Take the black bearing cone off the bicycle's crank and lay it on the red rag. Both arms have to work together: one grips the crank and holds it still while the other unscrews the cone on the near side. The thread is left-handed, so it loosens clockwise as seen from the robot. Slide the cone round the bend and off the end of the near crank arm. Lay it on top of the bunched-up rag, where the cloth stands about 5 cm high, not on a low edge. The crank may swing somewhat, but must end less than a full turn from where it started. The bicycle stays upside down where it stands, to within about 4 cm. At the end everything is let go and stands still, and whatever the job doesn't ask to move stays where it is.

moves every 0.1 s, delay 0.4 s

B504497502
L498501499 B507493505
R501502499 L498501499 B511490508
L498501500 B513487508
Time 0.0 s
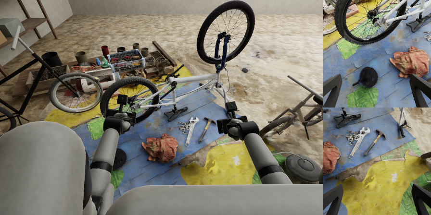C546 R586662380511571570598480505090e578603267 L451653386489564576598519498089e459603267

L498501500 B514487509
L498501500 B514487509
B514487509
B514487509
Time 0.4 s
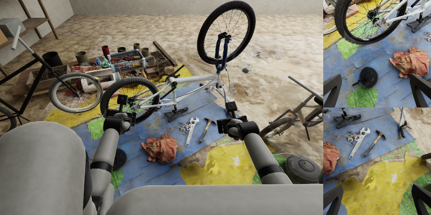C546 R586662381511571570598480505090e579603267 L451653386489564576598519499089e459603267

B514486509
B514486508
B514486508
B514487509
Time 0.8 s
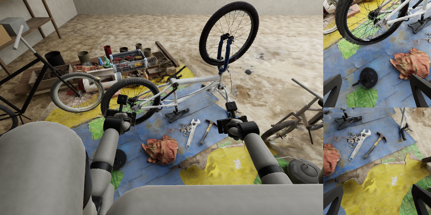C546 R583663382512571570598480503090e573604268 L448654390490564576598519497089e454604271

B514487509
B514487509
B514487509
B514486509
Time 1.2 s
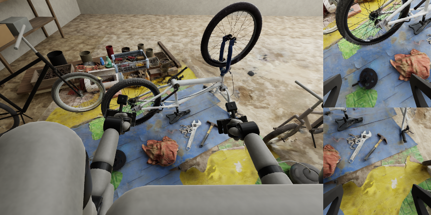C546 R586665377512571570598480503090e576606264 L451656385490564576598519497089e457605266

B514486509
B514486509
B515486509
B515487509
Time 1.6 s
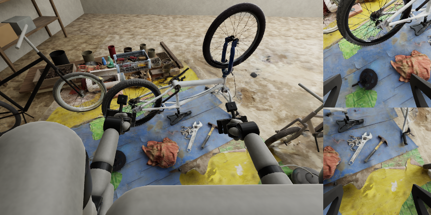C545 R585661380512571570598480504090e576602266 L450652386490564576598519497089e457601267

B515487509
B514487509
B514487509
B514486508
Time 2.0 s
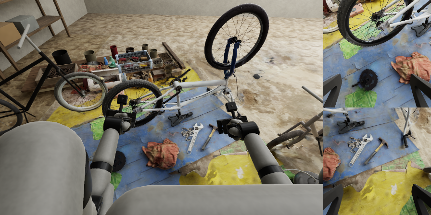C546 R582665373513571570598480502090e572606260 L447656382491564576598519496089e453606263

B514486508
B514486509
B514486509
B514487509
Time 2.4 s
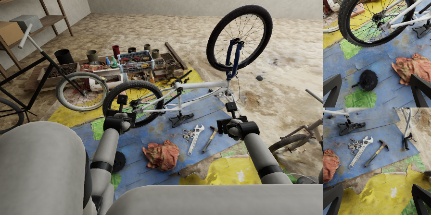C546 R580666380511571570598480504090e572606266 L445656386490564576598519498089e453606267

B514487509
B514487508
B514486509
B514486509
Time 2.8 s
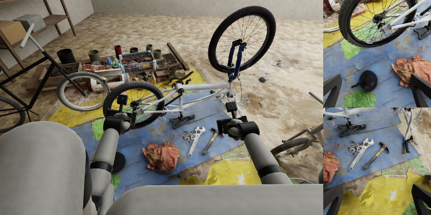C545 R584664384512571570598480503090e574605270 L449655392491564576598519496089e455605273

B514486509
B514486509
B514487508
B514487509
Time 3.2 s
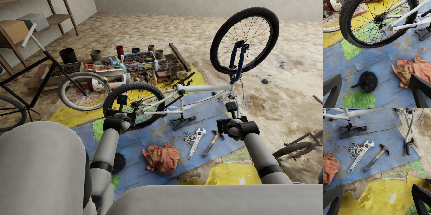C545 R584663381511571570598480504090e576604267 L449654387489564576598519498089e457603268

B514487509
B514487509
B514486509
B514486508
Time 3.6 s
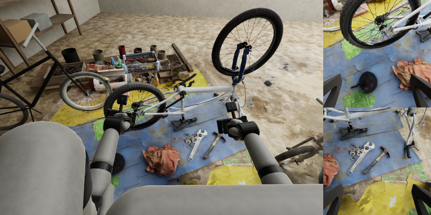C545 R581660376512571570598480503090e572601262 L446651384490564576598519497089e453601265

B514486509
B514486509
B514486509
B514487509
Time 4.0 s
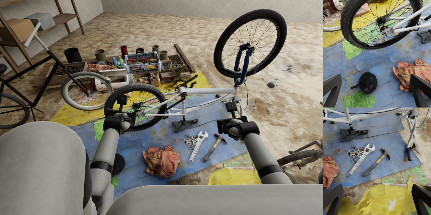C546 R585659376512571570598480503090e575599262 L450649384491564576598519497089e456599265

B514487509
B514487509
B514486509
B514486508
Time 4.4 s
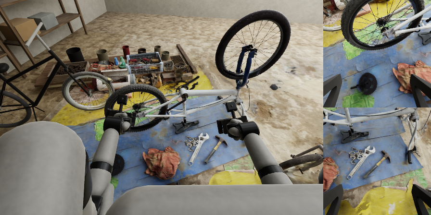C546 R580661383512571570598480504090e572602269 L445652390490564576598519498089e452601271

B514486508
B514486509
B514486509
B514487509
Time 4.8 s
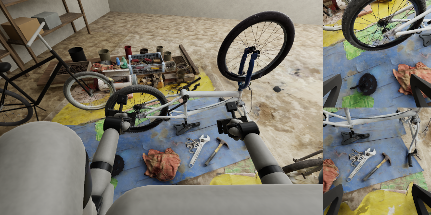C546 R583663386512571570598480504090e575604271 L448654392490564576598519497089e456604273

B514487509
B514487509
B514486509
B514486509
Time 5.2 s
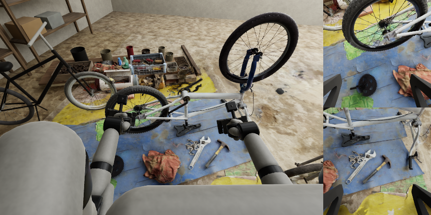C546 R588663380512571570598480503090e578604266 L453653387490564576598519497089e459603268

B514486509
B514486508
B514486508
B514486508
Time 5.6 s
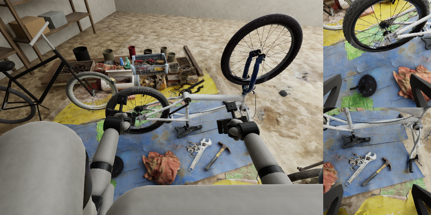C546 R580661379511571570598480505090e573602265 L445652384489564576598519499089e454601265

B514486509
B514487509
B514487509
B514487509
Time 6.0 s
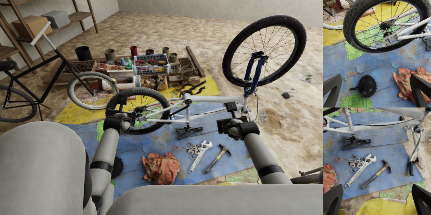C546 R584662383512571570598480504090e576603268 L449653389490564576598519498089e457603270

B513486509
B513486509
B514486509
B514486509
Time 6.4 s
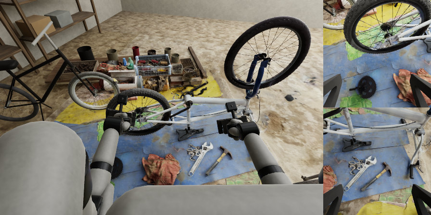C545 R584662381512571570598480503090e574603267 L448653388490564576598519497089e455602269

B514486509
B514486509
B514486509
B514487508
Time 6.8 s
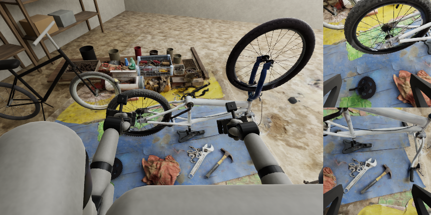C546 R585664380511571570598480504090e577605266 L450655386490564576598519498089e458604267

B514487508
B514487509
B514486509
B514486509
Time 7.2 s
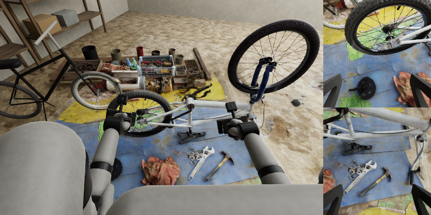C546 R585664380511571570598480504090e577605266 L450655386490564576598519498089e458604267

B514486509
B513486509
B513486509
B513486509
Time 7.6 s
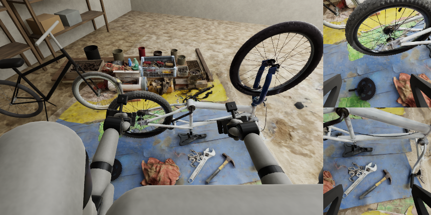C546 R585663381511571570598480504090e577604267 L450654388490564576598519498089e458603269

B514486508
B514486508
B514486509
B514486509
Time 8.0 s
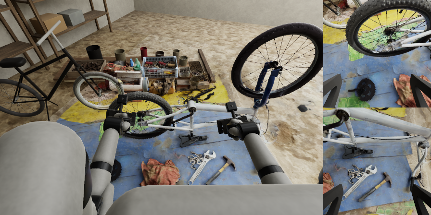C546 R580665382511571570598480504090e572606268 L445656388489564576598519498089e453606269

B514486509
B514487509
B514487509
B514487509
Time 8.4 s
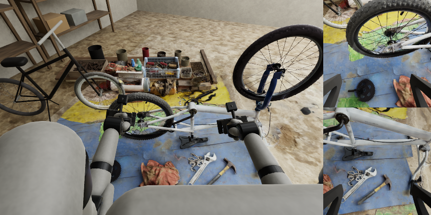C546 R584662376512571570598480503090e574603262 L449653384490564576598519497089e455602265

B513486508
B513486509
B513486509
B514486509
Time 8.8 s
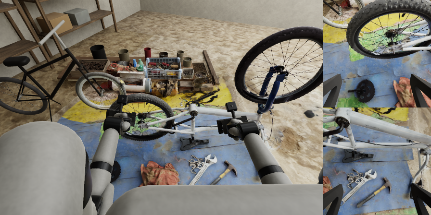C546 R582662380512571570598480504090e573603266 L447652387490564576598519498089e454602268

B514486509
B514486509
B514486509
B514486508
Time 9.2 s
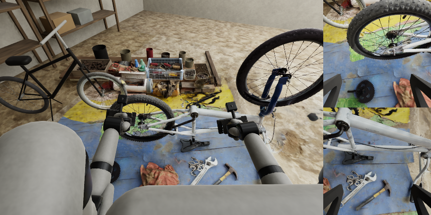C547 R582666376512571570598480503090e573607262 L447657383490564576598519497089e454607264

B510490506
B506493503
hold
hold
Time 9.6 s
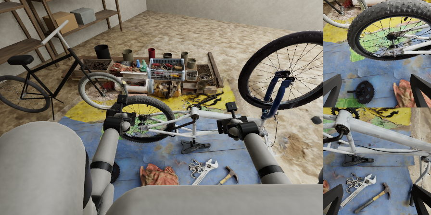C546 R584663380511571570598480504090e576604265 L449654386490564576598519498089e456603267

hold
hold
R500507500e500507500 L500507500e500507500
R500514500e500514500 L500514500e500514500
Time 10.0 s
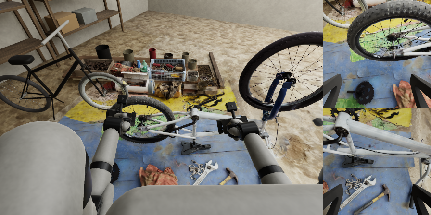C545 R588659381511571570598480505090e580601267 L452650386489564576598519498089e461600267

R500519500e500520500 L500520500e500520500
R500521500e500522500 L500522499e500522499
R500522500e500522500 L500522499e500522499
R499522500e500522500 L500522500e500522500
R500522500e500522500 L500522500e500522500
R500521500e500522500 L500522500e500522500
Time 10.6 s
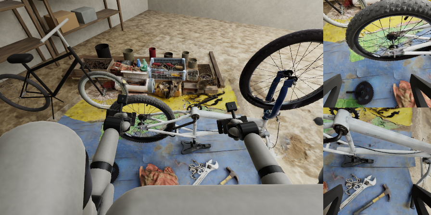C546 R582669377512571570598480503090e572610263 L447659385491564576598519496089e453609266

R500521500e500522500 L500522500e500522500
R500521500e500522500 L500522500e500522500
R500521500e500522500 L500522500e500523500
R500522500e500522500 L500522500e500523500
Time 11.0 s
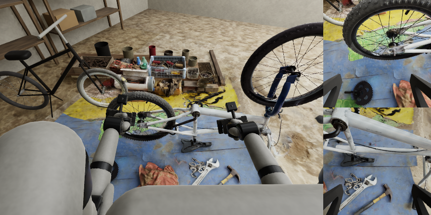C546 R584665379511571570598480505090e577606265 L449655384489564576598519498089e458605265

R500522500e500522500 L500522500e500522500
R500521500e500522500 L500521500e500522500
R500520501e500522500 L500521500e500522500
R500522500e500522500 L500522500e500522500
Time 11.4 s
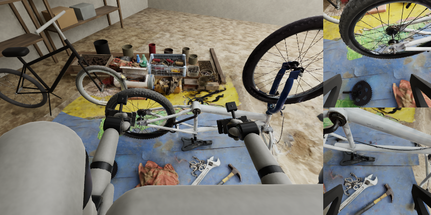C546 R583666378511571570598480505090e575607264 L448657383489564576598519498089e456607264

R500522500e500522500 L500522500e500522500
R499521501e500522500 L500521500e500522500
R499521501e500522500 L500522500e500522500
R500521500e500522500 L501522500e500522500
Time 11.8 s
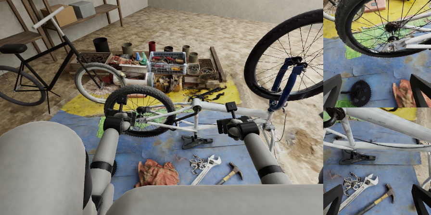C546 R583665382512571570598480504090e574606268 L448655389490564576598519497089e455605270

R500522500e500522500 L501521500e500522500
R500521500e500522500 L500521500e500522500
R500522500e500522500 L500522500e500522500
R500521500e500522500 L501522500e500522500
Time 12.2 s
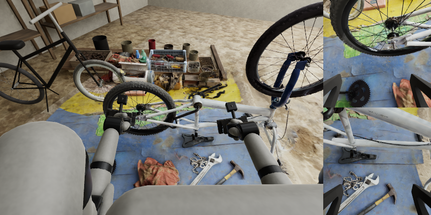C546 R588666381512571570598480504090e579607267 L453656388490564576598519497089e460606269

R500521501e500522500 L501522500e500523500
R500521501e500522500 L500522500e500523500
R499521500e500522500 L500522500e500522500
R500522500e500522500 L501522500e500522500
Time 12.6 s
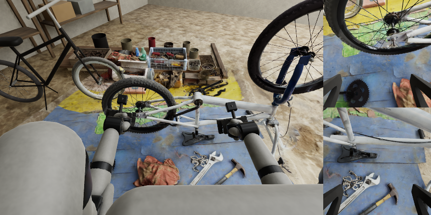C546 R583663379512571570598480503090e573604265 L448654387491564576598519496089e454604268

R500521500e500522500 L500521500e500522500
R500521500e500522500 L500522500e500522500
R500521500e500522500 L501522500e500522500
R500522500e500522500 L500521500e500522500
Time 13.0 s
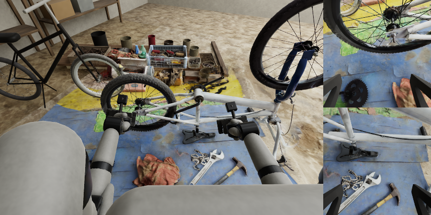C546 R583665382512571570598480503090e573605268 L448655389490564576598519497089e454605270

R500522500e500522500 L501522500e500523500
R500521501e500522500 L501522500e500523500
R500521501e500522500 L500522500e500522500
R500521500e500522500 L500522500e500522500
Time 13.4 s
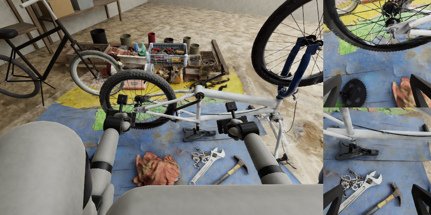C546 R581669380512571570598480504090e572610266 L446660387490564576598519497089e453609268

R499521500e500522500 L501521500e500522500
R499521500e500522500 L501521500e500522500
R500521500e500522500 L500522500e500522500
R501521500e500522500 L500522500e500522500
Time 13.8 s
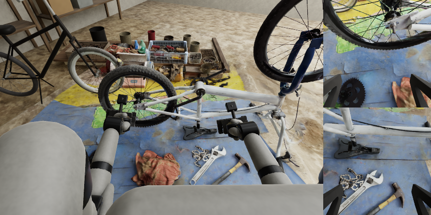C545 R584660380513571570598480502090e573601266 L450651390491564576598519495089e454600271

R500522500e500522500 L501522500e500522500
R500522500e500522500 L501522500e500522500
R500521501e500522500 L500522500e500522500
R499521501e500522500 L500522500e500523500
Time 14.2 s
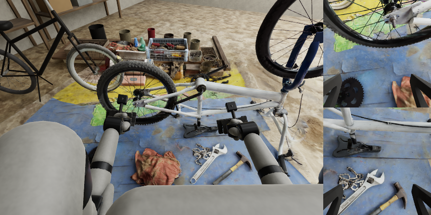C546 R587661379512571570598480503090e577602265 L452652388491564576598519496089e458601268

R499521500e500522500 L501522500e500522500
R500522500e500522500 L500522500e500522500
R501521500e500522500 L500521500e500522500
R500521500e500522500 L501521500e500522500
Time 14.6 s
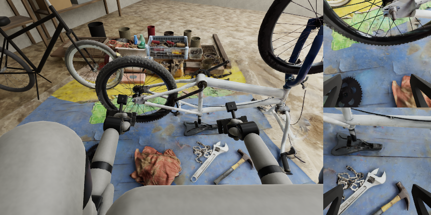C546 R585666379512571570598480504090e576606265 L450656386490564576598519497089e457606267

R500522500e500522500 L501522500e500522500
R500521500e500522500 L500522500e500523500
R500521501e500522500 L500521500e500523500
R500521500e500522500 L501522500e500522500
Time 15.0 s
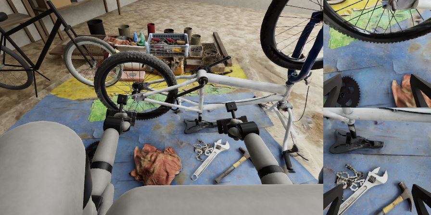C546 R584667381511571570598480505090e576608267 L449658386489564576598519499089e457608267

R500521500e500522500 L500522500e500522500
R500522500e500522500 L500522500e500522500
R500522500e500522500 L501521500e500522500
R500515500e500516500 L501515500e500516500
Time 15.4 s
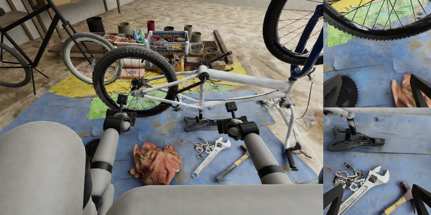C547 R582666376512571570598480503090e572607262 L447656384490564576598519497089e453606265

R500509501e500510500 L501510500e500510500
R500505501e500506500 L500505500e500506500
R501504500e501506500 L500504500e500506500
R501503500e502506499 L500504500e499507500
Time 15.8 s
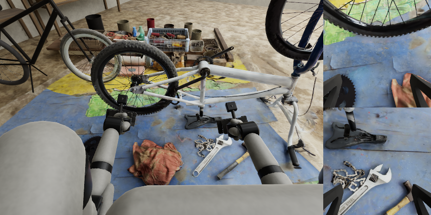C546 R585665378511571570598480504090e576605264 L450656385490564576598519498089e457604266

R500503500e501506500 L500505500e500506500
R501503500e501505500 L501504500e500505500
R501503500e501505500 L500503500e500505500
R501503500e501506500 L500504500e499506500
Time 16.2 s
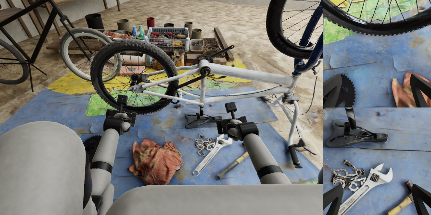C546 R583664379512571570598480503090e573604265 L448654386490564576598519497089e455603267

R501504500e501507500 L500504500e499507500
R501504501e501506500 L500505500e500507500
R501503500e501505500 L501504500e500505500
R501503499e501505499 L501504500e499505500
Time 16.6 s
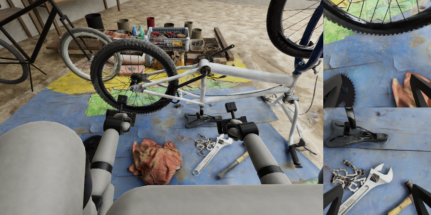C546 R583664379512571570598480503090e573604265 L447654386490564576598519497089e455603267

R501504500e501506499 L500504500e499506500
R501504500e502507500 L501504500e499507500
R501503500e501506500 L501503500e500506500
Re501503500 L501502500e500503500
